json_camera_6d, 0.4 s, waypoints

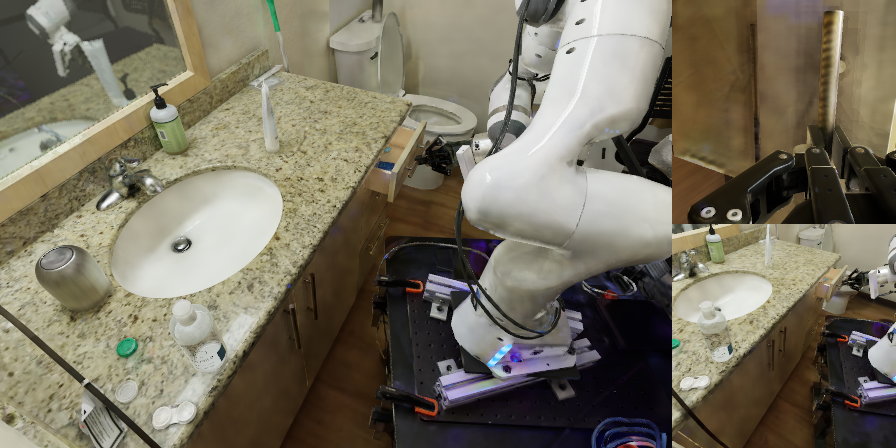R 257 -196 1130, -80 5 59, -42 -75 -51, 12. Camera 608, 0 -68 -73
{"arm": {"position": [0.257, -0.196, 1.130], "rotation": [-0.424, 0.656, -0.624, -0.420, -0.753, -0.506], "gripper": 0.012}}

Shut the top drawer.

{"arm": {"position": [0.197, -0.222, 1.155], "rotation": [-0.442, 0.654, -0.614, -0.308, -0.753, -0.581], "gripper": 0.000}}
